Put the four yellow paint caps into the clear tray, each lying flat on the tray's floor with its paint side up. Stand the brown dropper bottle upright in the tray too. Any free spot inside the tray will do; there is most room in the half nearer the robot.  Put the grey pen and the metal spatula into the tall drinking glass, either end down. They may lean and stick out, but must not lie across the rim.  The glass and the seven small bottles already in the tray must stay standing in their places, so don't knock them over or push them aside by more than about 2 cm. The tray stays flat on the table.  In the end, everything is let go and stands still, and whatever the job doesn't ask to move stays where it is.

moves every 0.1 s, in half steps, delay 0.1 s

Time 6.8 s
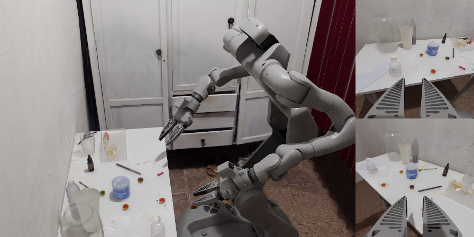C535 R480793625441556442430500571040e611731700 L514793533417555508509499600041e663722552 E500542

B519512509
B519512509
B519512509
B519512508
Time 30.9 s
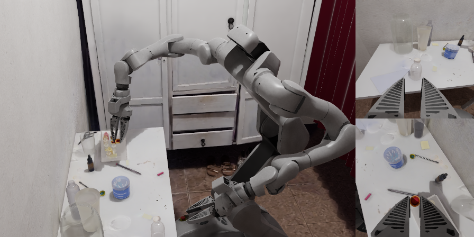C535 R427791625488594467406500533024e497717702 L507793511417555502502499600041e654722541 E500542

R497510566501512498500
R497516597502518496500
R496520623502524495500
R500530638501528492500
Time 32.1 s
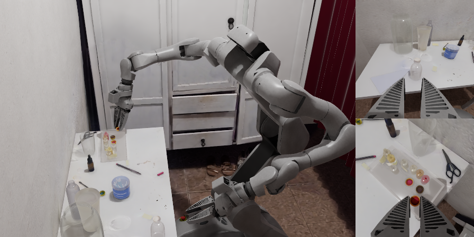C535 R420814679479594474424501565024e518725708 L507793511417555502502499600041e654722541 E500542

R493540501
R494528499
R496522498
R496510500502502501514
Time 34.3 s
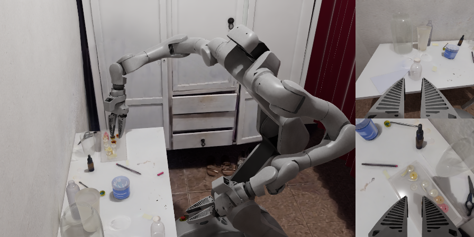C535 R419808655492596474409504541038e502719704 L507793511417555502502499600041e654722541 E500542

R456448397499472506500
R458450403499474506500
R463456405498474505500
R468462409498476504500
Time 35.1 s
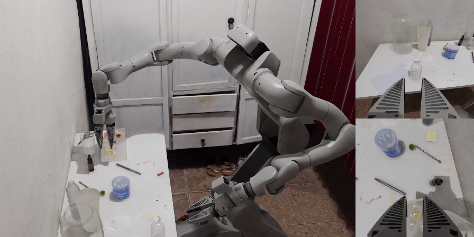C535 R412800623501598479400502504041e481720685 L507793511417555502502499600041e654722541 E500542

R476480415505470502500
R468474409507468505500
R468474405508464506500
R470482395514456508500
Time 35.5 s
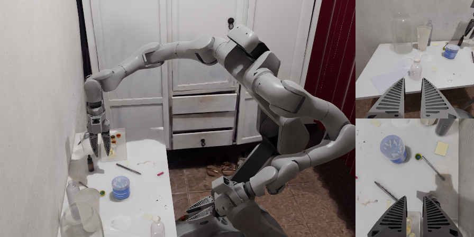C535 R410801609505599486402503482041e471715672 L507793511417555502502499600041e654722541 E500542

R469488388519450511500
R468500385523442517500
R470512389526438520500
R484524408524444519500
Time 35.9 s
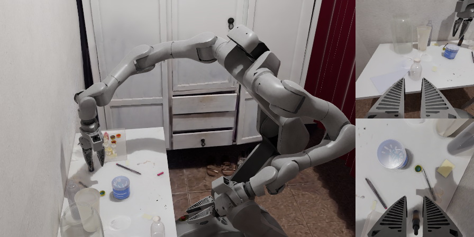C535 R406804590499600504414502448041e463709651 L507793511417555502502499600041e654722541 E500542

R490528423520452520500
R492524448514466517500e501484448
R497518462510476511500e496476463
R490494474503488508500
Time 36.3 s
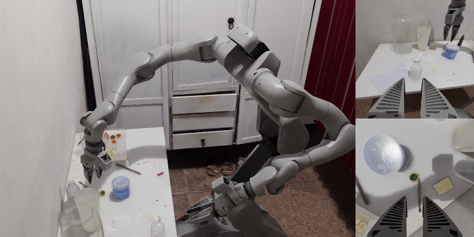C535 R405811579485598516434502425041e463709636 L507793511417555502502499600041e654722541 E500542

R494490484
R497494497
R497496501
hold
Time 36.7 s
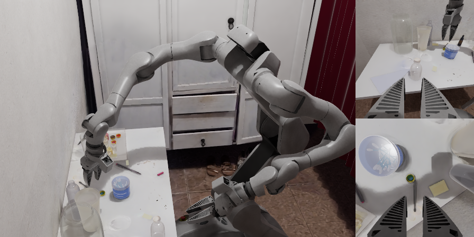C535 R404810576482597516437501423041e463707634 L507793511417555502502499600041e654722541 E500542

hold
hold
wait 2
R500510500494502493481
R501522498490502489481
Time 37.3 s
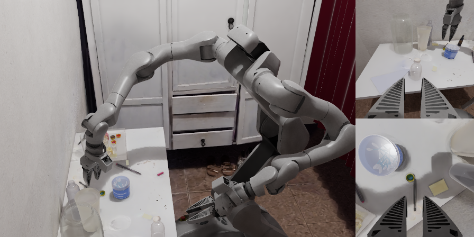C535 R404810576482597515436501423036e463707634 L507793511417555502502499600041e654722541 E500542

R501538498485502480491
R504550500480500476500e511522490
R504548500483500479500e513522481
R502538501489500486500
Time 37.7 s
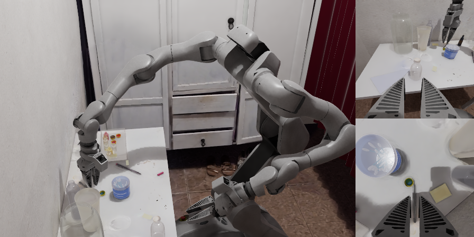C535 R404816576494600506435500424021e464710634 L507793511417555502502499600041e654722541 E500542

R503530497494498493500
R507526494
R508518492
R507514494
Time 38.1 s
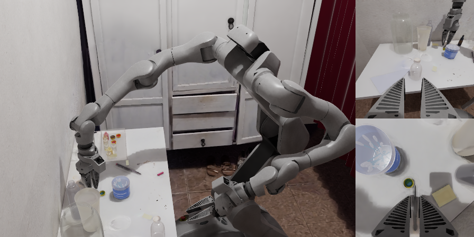C535 R403822577500600501435501424021e467714629 L507793511417555502502499600041e654722541 E500542

R504510495
R503508497
R504506495
R503504497
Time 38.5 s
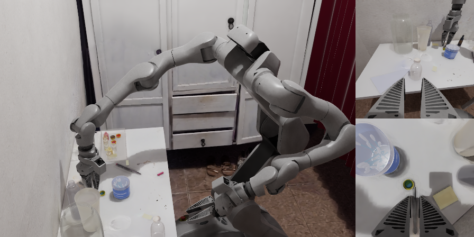C535 R403824576500600501435501424021e468715627 L507793511417555502502499600041e654722541 E500542

R502502496
hold
R503500497
R503500497
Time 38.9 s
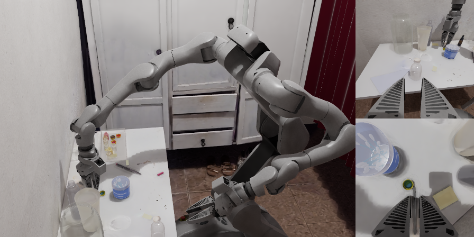C535 R404824576500600501435500424021e468716627 L507793511417555502502499600041e654722541 E500542

hold
hold
R503506499501500498494
R503510499500500500494
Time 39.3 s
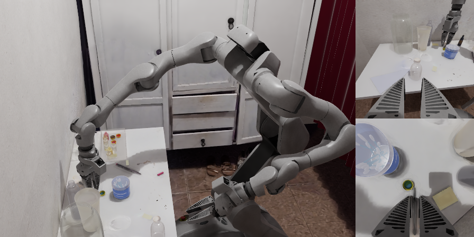C535 R403824576500600501435500424020e468716626 L507793511417555502502499600041e654722541 E500542

R505510498e506506492
R498506504e505504493
R503508508501502498485e505502489
R504502502501500498485
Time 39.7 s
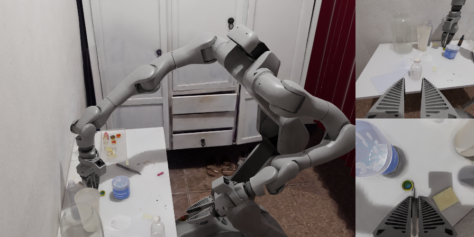C535 R403825576500600501435500424010e470717625 L507793511417555502502499600041e654722541 E500542

R500500500500500500495 B500500500
R500500500500500500495
R497500501500500500495
R497500501
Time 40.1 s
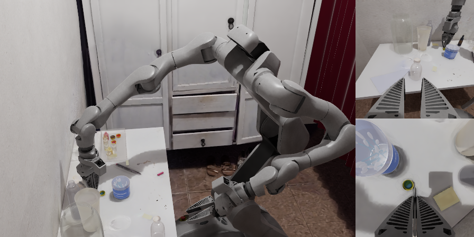C535 R403825577500600501435501424005e470718624 L507793511417555502502499600041e654722541 E500542

hold
hold
hold
R502486501
R502470501
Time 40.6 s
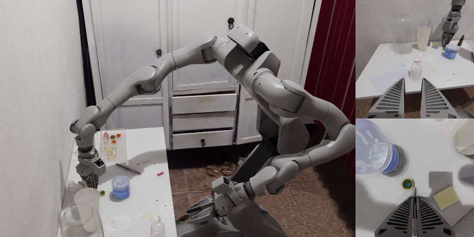C535 R403825576500600501436501424005e470717624 L507793511417555502502499600041e654722541 E500542

R496442505498506499495
R495424507497510497495
R498408505487530490495
R504398502479546484495
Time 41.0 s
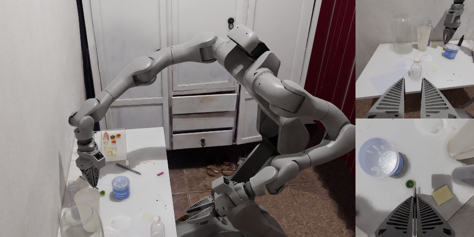C535 R405814576503600498432501427005e465711634 L507793511417555502502499600041e654722541 E500542

R504406511472560479495e478450600
R508418512466568478495e489458615
R502426516463570484495
R505436518462572488495
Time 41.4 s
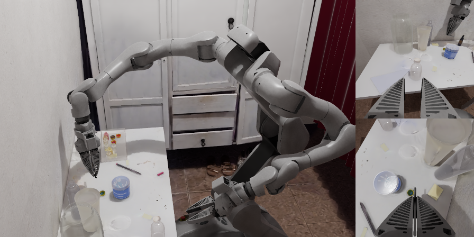C535 R408796574512595472408500460005e462704653 L507793511417555502502499600041e654722541 E500542

R511456525466564492495
R514472528470556493495
R514484524477540497495
R511494525486530498495
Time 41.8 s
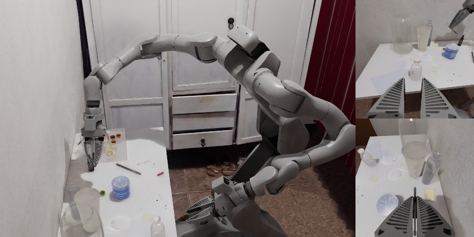C535 R409785574499584446400500501005e468704677 L507793511417555502502499600041e654722541 E500542

R507500514494516499495
R504506511
R501502503
hold
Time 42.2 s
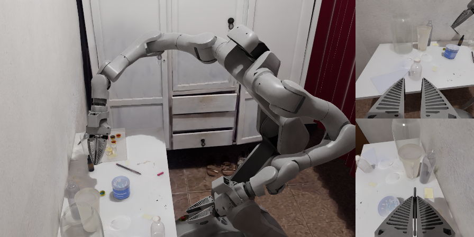C535 R410785576494582443401500510005e473705684 L507793511417555502502499600041e654722541 E500542

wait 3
Re505528493
Re511556485
R520528509502498495495e518574479
R521530507502498495496e520578474
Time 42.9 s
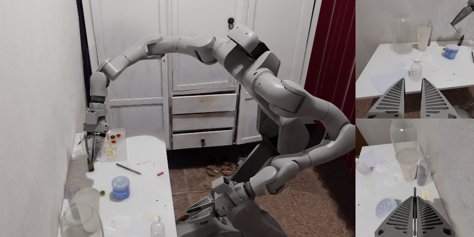C535 R408781575492581442401498511005e474710682 L507793511417555502502499600041e654722541 E500542

R519534513505500493496e524580469
R521538518506502492500e527584464
R517536521505504493500e533586460
R507520518502504496500e529568469
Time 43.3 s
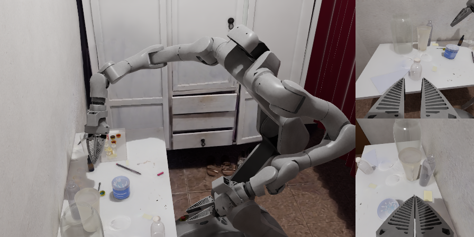C535 R409782574494581442400499509000e475720677 L507793511417555502502499600041e654722541 E500542

R500500500500500500500
R500500500
R490494507
R485492513
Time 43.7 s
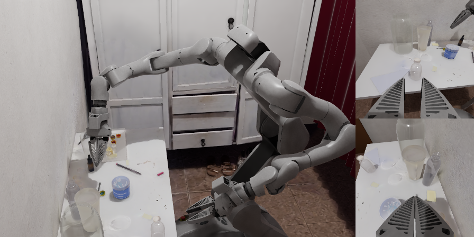C535 R412785573496582443400500507000e477726674 L507793511417555502502499600041e654722541 E500542

R484492512
R484492512e497488512
R484492512e497488512
R467476516499504506500
R466476513501504507500
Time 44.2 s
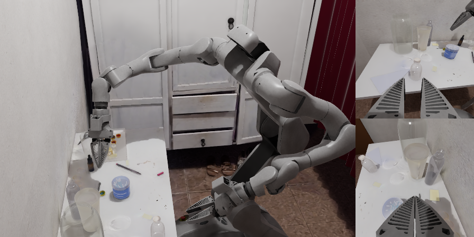C535 R415787573499582443400503506000e477724676 L507793511417555502502499600041e654722541 E500542

R461478518500504509500
R462480516500504509500
R473486512501502507500
R482490505
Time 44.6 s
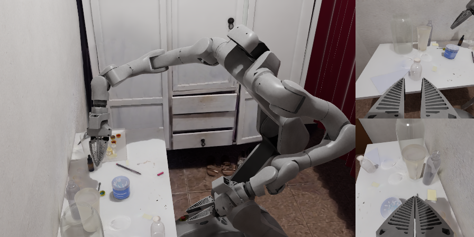C535 R412785574496582443400501508000e477725675 L507793511417555502502499600041e654722541 E500542

R488490503
R492494503
R495496502
hold
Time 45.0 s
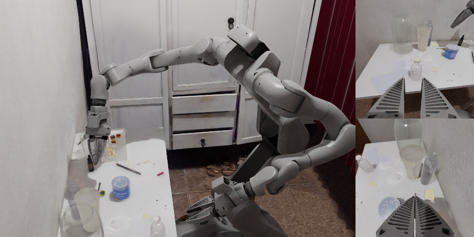C535 R411784575495582443400499508000e477724675 L507793511417555502502499600041e654722541 E500542

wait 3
B504503499
B508505499
B511508500
B515510500
B516511500
B517511500
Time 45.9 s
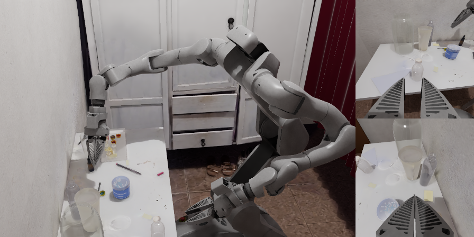C535 R409784573495582443400499508000e476724673 L506793509417555502502499600041e653722539 E500542

B517512500
B518512500
B518512500
B518512500
